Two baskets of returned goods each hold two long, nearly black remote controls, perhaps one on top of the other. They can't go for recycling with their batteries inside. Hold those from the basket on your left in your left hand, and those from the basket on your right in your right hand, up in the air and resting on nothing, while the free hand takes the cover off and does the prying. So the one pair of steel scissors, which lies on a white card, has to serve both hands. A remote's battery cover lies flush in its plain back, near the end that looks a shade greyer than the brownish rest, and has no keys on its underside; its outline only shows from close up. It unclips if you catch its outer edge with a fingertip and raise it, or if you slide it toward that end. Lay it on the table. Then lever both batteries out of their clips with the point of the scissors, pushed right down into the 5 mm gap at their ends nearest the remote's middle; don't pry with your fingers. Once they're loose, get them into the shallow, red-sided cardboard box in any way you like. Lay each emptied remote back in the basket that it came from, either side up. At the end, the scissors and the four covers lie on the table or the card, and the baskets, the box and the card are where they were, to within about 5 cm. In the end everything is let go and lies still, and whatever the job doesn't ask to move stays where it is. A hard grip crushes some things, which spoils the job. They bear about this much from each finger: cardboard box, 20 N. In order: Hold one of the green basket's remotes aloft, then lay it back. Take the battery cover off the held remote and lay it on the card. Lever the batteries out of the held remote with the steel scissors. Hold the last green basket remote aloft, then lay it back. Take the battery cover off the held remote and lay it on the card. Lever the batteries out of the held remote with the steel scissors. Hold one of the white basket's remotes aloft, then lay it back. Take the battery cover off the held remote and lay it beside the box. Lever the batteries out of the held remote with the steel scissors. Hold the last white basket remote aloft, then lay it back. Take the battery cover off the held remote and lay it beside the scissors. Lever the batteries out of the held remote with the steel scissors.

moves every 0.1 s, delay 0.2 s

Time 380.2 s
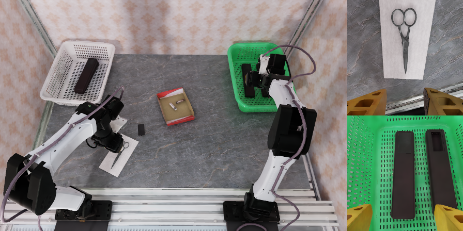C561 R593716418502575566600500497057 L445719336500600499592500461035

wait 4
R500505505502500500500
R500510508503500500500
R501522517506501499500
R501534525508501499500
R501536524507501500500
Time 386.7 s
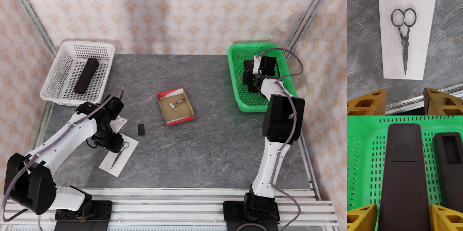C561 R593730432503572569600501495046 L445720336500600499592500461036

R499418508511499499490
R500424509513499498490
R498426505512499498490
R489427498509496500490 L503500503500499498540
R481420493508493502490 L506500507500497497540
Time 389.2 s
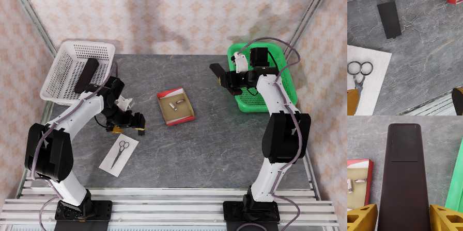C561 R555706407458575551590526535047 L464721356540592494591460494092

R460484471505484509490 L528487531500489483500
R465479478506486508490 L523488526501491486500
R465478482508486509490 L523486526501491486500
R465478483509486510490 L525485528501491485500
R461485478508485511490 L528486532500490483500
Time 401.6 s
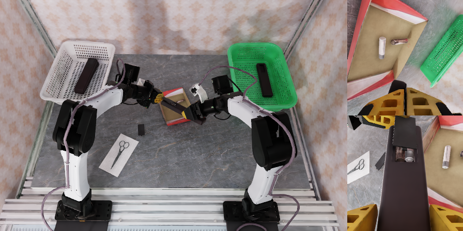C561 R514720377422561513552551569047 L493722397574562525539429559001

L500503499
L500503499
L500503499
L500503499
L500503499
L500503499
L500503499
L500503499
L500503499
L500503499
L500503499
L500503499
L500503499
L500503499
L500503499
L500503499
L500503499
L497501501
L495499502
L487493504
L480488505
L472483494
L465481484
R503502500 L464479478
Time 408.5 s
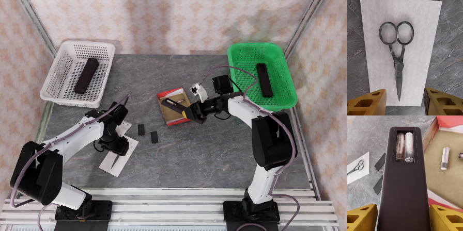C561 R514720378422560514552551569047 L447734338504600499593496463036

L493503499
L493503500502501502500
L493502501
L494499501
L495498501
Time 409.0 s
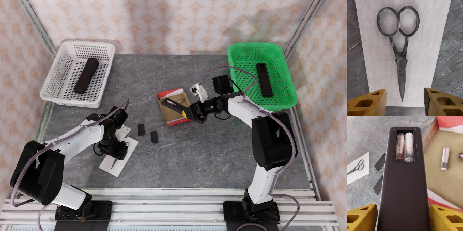C561 R514720378422560514552551569047 L446737336501600498592498462036

L495497500
L495497500
L495497499
L495497499
L496497499
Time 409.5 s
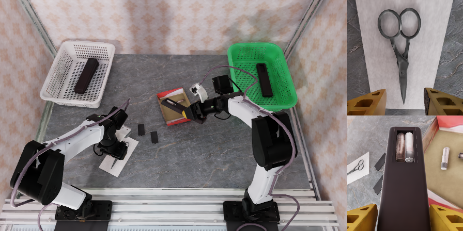C561 R514720378422560514552551569047 L445738336501600499592499461036

L497497498
L498498498
L499499497
L499500497
L499500497
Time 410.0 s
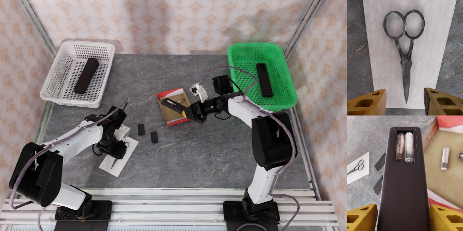C561 R514720378422560514552551569047 L445737337501600501592500461036

L499500497
L499500497
hold
hold
hold
hold
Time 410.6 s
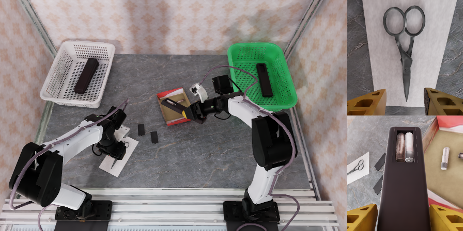C561 R514720378422560514552551569047 L444737336500600499592500461036

hold
L500502500
L500504500
L500508499
L500511500
L501513503
L503514507
L504510510503500499500
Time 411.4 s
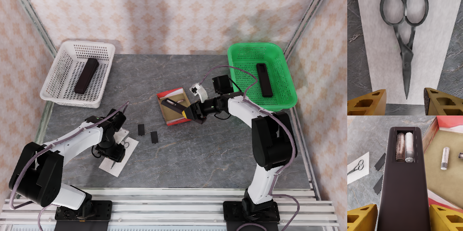C561 R514720378422560514552551569047 L443739333499600496592500461036

L504511510
L504512510
L504512509
L503513508
L503513508
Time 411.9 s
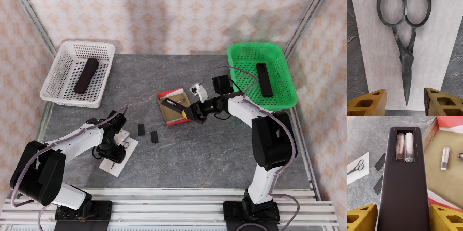C561 R514720378422560514552551569047 L443742333499600497592500461036

L503512508
L504510509
L504508509
L504507508
L503506508
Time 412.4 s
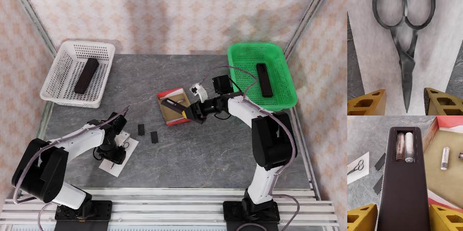C561 R514720378422560514552551569047 L443744333499600497592500461036

L503506507
L503506507
L502505506
L502504505
L502504504
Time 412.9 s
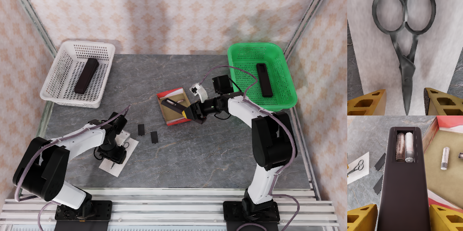C561 R514720378422560514552551569047 L443745334499600497592500461036

L501502504501500499464
L501501504501500499464
L502502502500500499484
L502502501500500499491
L502502501500500499491
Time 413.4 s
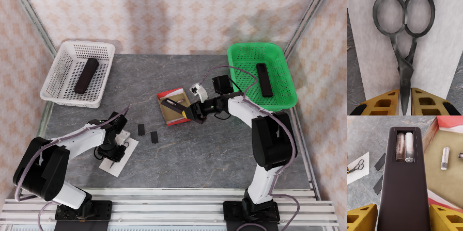C561 R514720378422560514552551569047 L443745335499600498592500461010

L501502501500500499491
L501493501
L501484501
L504465503501500498491
L506446506503500497491
L515441513508499493491
L521447514511498490491
L527460514512497487491
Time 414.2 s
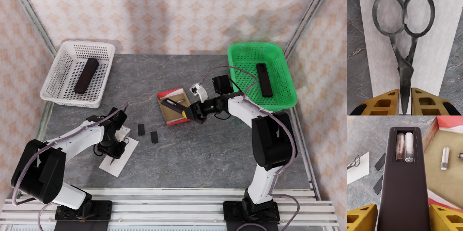C561 R514720378422560514552551569047 L445737338501600502592500461010

L533467516513497484491
L530473514511498486491
L535469522515498484491
L539465528519497481491
L536467526518498483491
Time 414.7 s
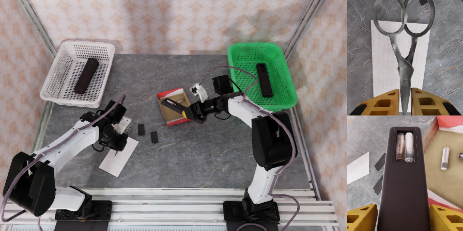C561 R514720378422560514552551569047 L451728343509599514593496463010

L539463530520498481491
L541463531521497480491
L536467526518498482491
L538465527519498481491
L539464528520498480491
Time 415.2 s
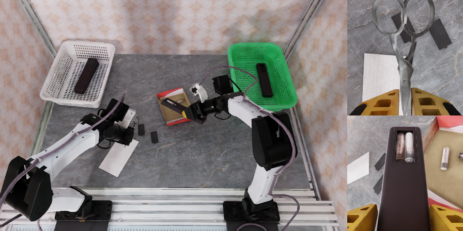C561 R514720378422560514552551569047 L460722351522593531593490465010

L534468523517499482491
L537464526519499481491
L539460529522498479491
L535463524519499482491
L536460527521498481491
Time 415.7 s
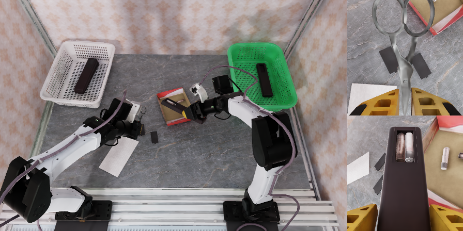C561 R514720378422560514552551569047 L470717360534581548592482465010

L538457531523498480491
L532462527520498483491
L534462529520497482491
L535459532522496481491
L531462527519497483491
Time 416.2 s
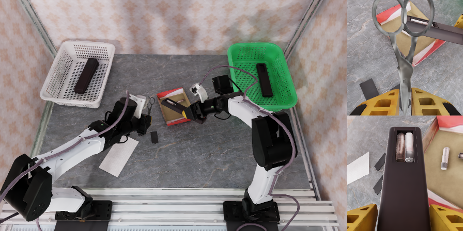C561 R514720378422560514552551569047 L479711366544567560589475462010

L532459528521497481491
L534453530524497479491
L530457525521497482491
L532455525522497481491
L532451527523497479491
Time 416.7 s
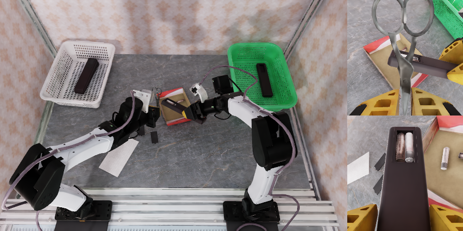C561 R514720378422560514552551569047 L490707376551548571586470459010

L533454527523497478491
L532456525522497479491
L527457520520497480491
L524459517518498480491
L519464514515498482491
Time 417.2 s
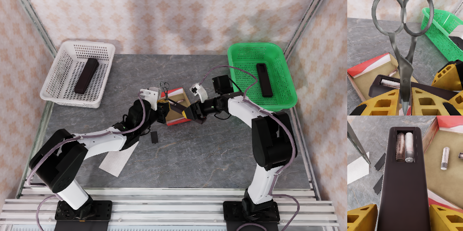C561 R514720378422560514552551569047 L499707384553532579584466457010

L517468511512499483491
L515470507511499485491
R498499497 L514472505509500486491
R497498495499498502490 L514474504509500488491
R495498494499497502490 L514476503508501488491
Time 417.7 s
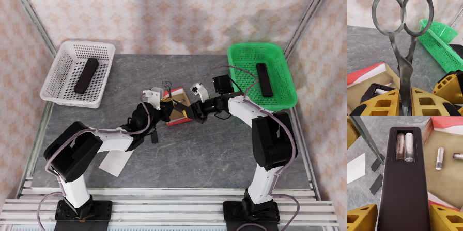C561 R515720379423562517554549568047 L501709387553524581582462458010

R495497494499497503490 L514479503507501489491
R494497493498496503490 L513479502507501490491
R493496492498496503490 L512480502506501490491
R492496492498496503490 L512482501506501491491
R492496492498496504490 L512482501505501491491
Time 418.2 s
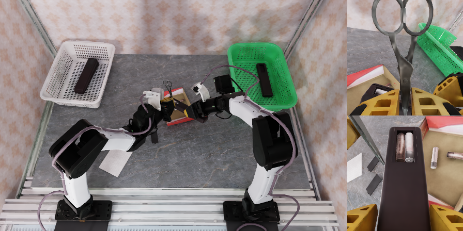C561 R516721380424563518556548568047 L502709388553520582581460457010

R491496491498495504490 L512481500505501492491
R491495491498495504490 L511481500505501492491
R491495491498495504490 L511481499505502492491
R491495491498495504490 L511481499505502492491
R491496492498496504490 L511481499505502493491
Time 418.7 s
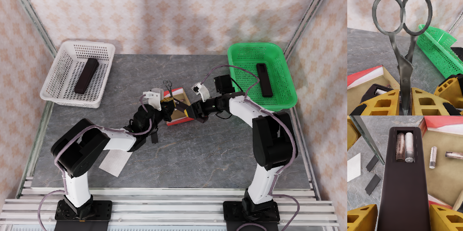C561 R517721380425563519556548567047 L502710388553519583581459458010

R492496492498496504490 L511481499505502493491
R492496492498496504490 L512481499505502493491
R492496492498496504490 L510480497505502493491
R492496492498496504490 L508478495505502493491
R492496492498496504490 L504473490505502493491
R492496492498496504490 L500468485505502494491
R492496493499496503490 L502454489505502497491
R496498496500497502490 L506440495506503500491
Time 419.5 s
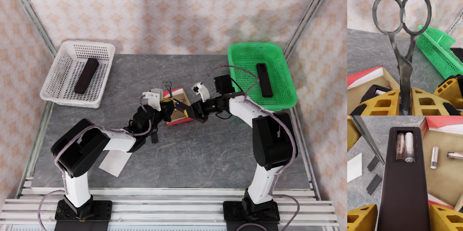C561 R516720379424562517555549568047 L501709388553518583581459458010

L511445500506503499491
R503502502 L514450505508503498491
R510506509501505495490 L514469503506502496491
R516508514502508493490 L513485501505502496491
R515508515502508493490 L513491502505502494491
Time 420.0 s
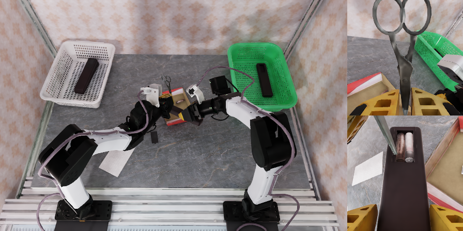C561 R510717374417555508543555571047 L501701387553519583581461457010

R514508514502507493490 L514494502505502493491
R511508512502506493490 L514489502506502492491
R508506509502505494490 L513481501507502491491
R505504507501503496490 L513480500506502490491
R503502505501502498490 L513482500506501490491
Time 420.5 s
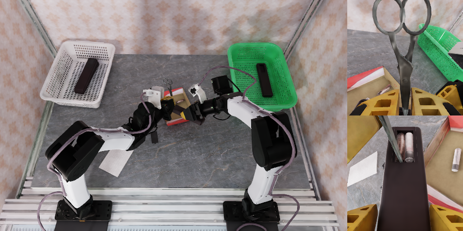C561 R512719376419558511548553570047 L502707388552522582582461458010

R501500503 L513483500506501490491
L512482500506501491491
R499498501 L511483499505502491491
R498498501 L511482498505502492491
R498498500 L511482498505502492491
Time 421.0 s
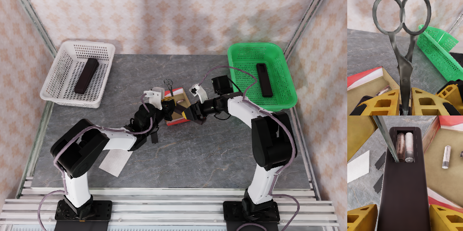C561 R514720377422561514551551569047 L503709389552519583581459458010

R498498500 L511482498505502493491
R498498500 L510482497505502493491
R498498500 L510481497505502493491
R498498500 L510481497504502494491
R498498500 L510482497504502494491
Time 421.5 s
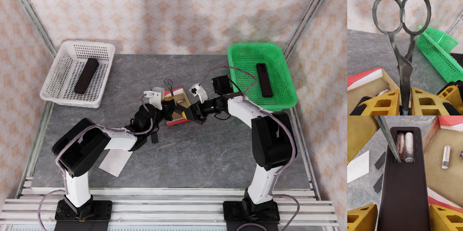C561 R514720377422561514551551569047 L503709389552518583581459458010

R498498500 L509483497504502494491
R498498500 L509483498504503495491
R498498500 L508486498503503496491
R498499500 L501493502
L497496504
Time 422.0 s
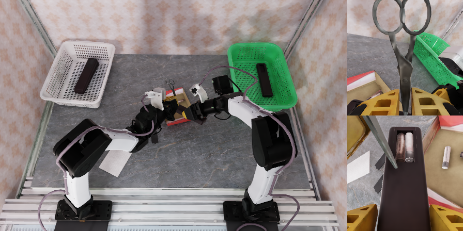C561 R514720377421560514551551569047 L506705387555513583578456455010

L497497504
L497497504
L498498503
L497500502
L497501502
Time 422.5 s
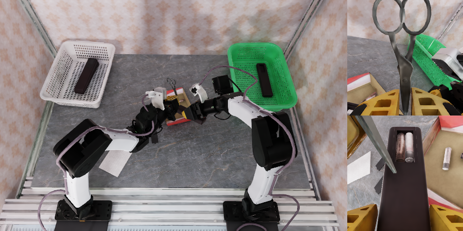C561 R514719377421560514551551570047 L507704387556512582577455454010

L497502501
L498502501
L498502500
hold
hold
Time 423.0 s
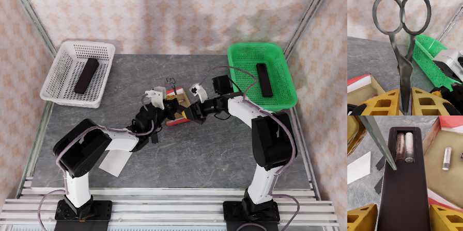C561 R514719377421560514551551570047 L506704388555512582577455455010

hold
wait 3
L500499500502500502491
L499500500503500505491
L499502499506501511491
L499505499508502517491
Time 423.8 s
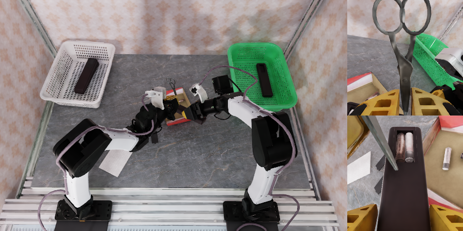C561 R514719377421560514551551570047 L506705388555513582578456455010

L498508499508502519491
L498510499507502519491
L498511499504501515491
L498511499502501511491
L498510499501501509491
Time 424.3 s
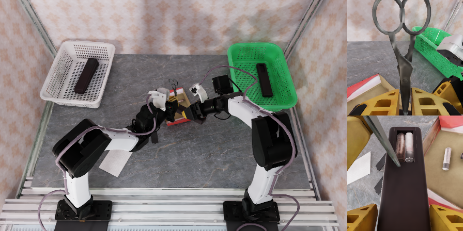C561 R514719377421560514551551570047 L506707388555516582582474450010

L498513499500501509491
L497514499501501512491
L497515499502501514491
L497516499503502515491
L497517499503502516491
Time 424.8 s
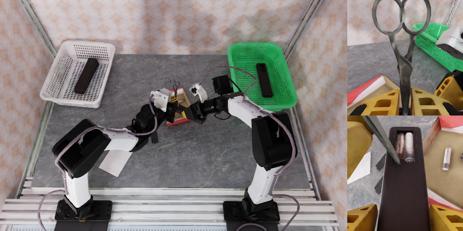C561 R514719377421560514551551570047 L506707388555517582583483447010

L496519499502502517491
L497517499503502516491
L497514499501501511491
L497514499499499507491
L496515499496498504491
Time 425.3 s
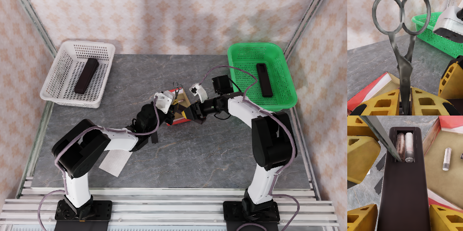C561 R514719377421560514551551570047 L505709387556521581582499443010

L495515499495497502491
L495514500495497502491
L495514500495497502491
L495514500495497502491
L496514500495497502491
L496514500495497502491
L496514500496498502491
L496513499496498503491
L496513499497498503491
